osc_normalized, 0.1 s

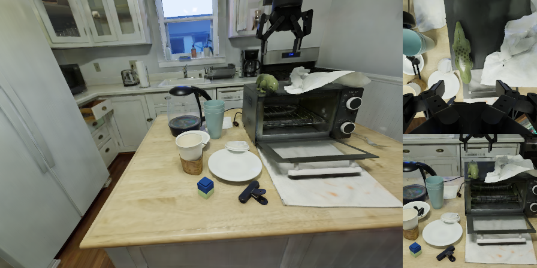R 653 -122 334, 1 0 -100, -68 -74 -1, 85. Camera 377 410 350, 71 -53 -46, -63 -78 -7

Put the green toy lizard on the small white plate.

[0.005, -0.004, -0.004, 0.000, 0.000, 0.000, -1.00]
